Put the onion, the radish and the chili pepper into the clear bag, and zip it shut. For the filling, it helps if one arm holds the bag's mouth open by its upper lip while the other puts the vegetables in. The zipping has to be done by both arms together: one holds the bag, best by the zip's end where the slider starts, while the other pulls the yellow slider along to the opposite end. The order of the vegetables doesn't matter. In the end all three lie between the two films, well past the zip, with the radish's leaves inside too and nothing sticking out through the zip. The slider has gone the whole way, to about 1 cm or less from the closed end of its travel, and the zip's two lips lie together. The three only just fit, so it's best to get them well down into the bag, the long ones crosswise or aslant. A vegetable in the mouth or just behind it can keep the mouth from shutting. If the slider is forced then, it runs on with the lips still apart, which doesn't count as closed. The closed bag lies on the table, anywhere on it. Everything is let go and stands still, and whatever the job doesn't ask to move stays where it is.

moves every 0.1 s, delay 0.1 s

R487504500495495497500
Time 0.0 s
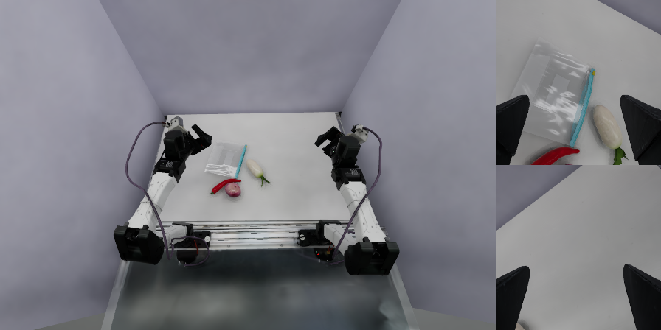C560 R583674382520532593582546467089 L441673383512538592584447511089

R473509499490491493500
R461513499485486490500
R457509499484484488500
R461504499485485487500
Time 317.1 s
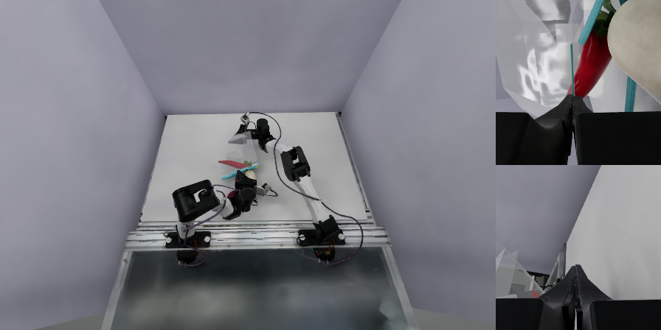C560 R466713413400500502501594534000 L484711364508514599500599486002

R500504500
R500503500
hold
hold
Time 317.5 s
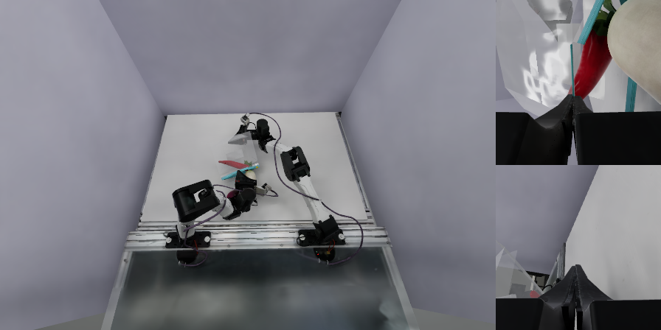C560 R466714413400501502501594533000 L484711364509515599500599485002

hold
hold
R499506502497501498500 L500501501495500497499
R498514503494502496500 L499503501491500493499
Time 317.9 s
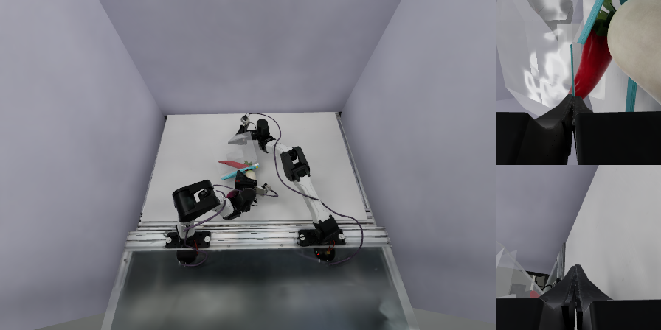C560 R466714413400501502501594533000 L484711364509515598500599485002

R498521505492502494500 L499503502486499489499
R497525507491503493500 L500499504485499485499
R498522509491504493500 L501499506484498484499
R498517509492504493500 L499502507483497485499
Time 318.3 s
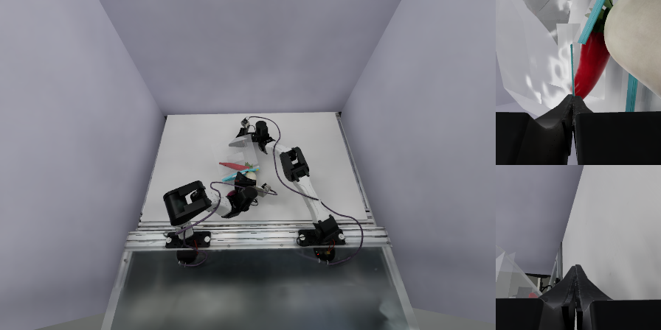C560 R466722413400507504507597524000 L484712364512526596506596473002

R500511510493504493500 L498504507483497486499
R501508512493504494500 L498504508483496486499
R505506513493507495500 L498502510486495488499
R507505514493509496500 L499501512488493489499
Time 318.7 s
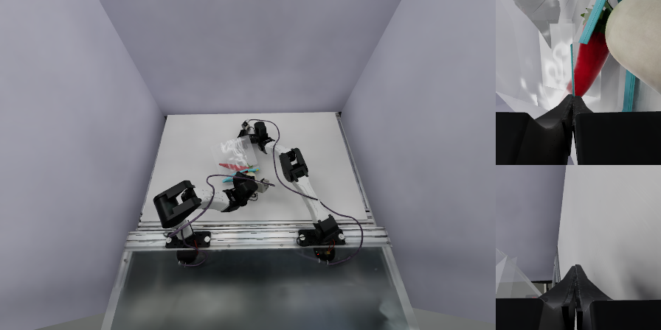C560 R466728415401514506515598515000 L483715366513540591516590458002

R512502514492511497500 L498500514490492490499
R516500515491512497500 L497500516491491491499
R520493514491513498500 L494500518492490492499
R524487514492514498500 L492502519492490493499
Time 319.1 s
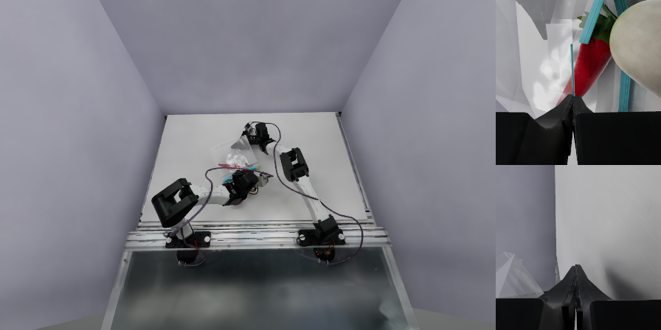C560 R469732417403519513520598506000 L482715369511548587525583451002

R533484512492514496500 L490503519493488494499
R541481511493514495500 L488503519494486495499
R544477509495513495500 L487501518496485496499
R540473508497512496500 L487499516497486496499
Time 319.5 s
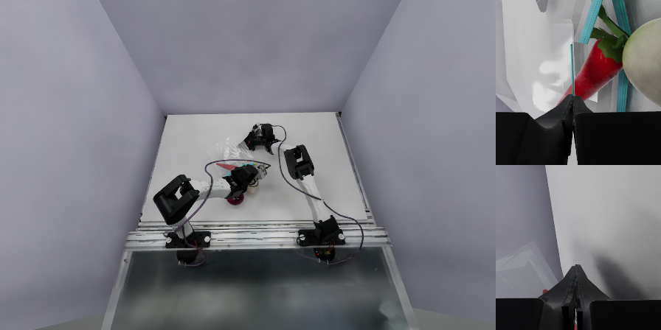C560 R478734420406526523525596493000 L480716374505554584534579448002

R532470506499509497500 L487498514498487497499
R518468505502506498500 L489497511499489498499
R512467503503504499500 L490497511500490498499
R509467502504503499500 L490496511500491498499
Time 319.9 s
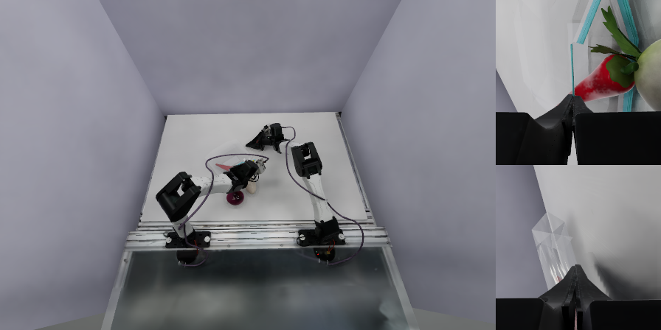C560 R490734422411533531529594483000 L477717377499557582540576449002

R511468501503503499500 L490495512501491498499
R511468503504503500500 L491494512501491499499
R511468504504503500500 L492495511501492499499
R511468505504503500500 L492495510501492499499
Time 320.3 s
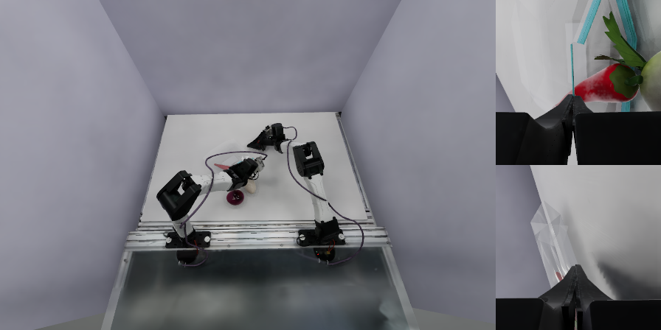C560 R492734420412535532531593481000 L476717378496558581543575449002

R510468504504503500500 L491494510502492499499
R509468503504502500500 L491494511502492499499
R506468502505502500500 L492494510502493499499
R504469503505501501500 L493494510502493500499
